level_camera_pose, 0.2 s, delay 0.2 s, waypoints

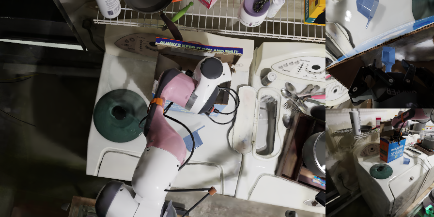R 151 1224 365, 2 99 13, -87 -5 49, 88. Camera 1401, 0 98 22, 100 0 0
R538806341502599513413495549088

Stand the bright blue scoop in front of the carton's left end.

R538817346503599514414495551089
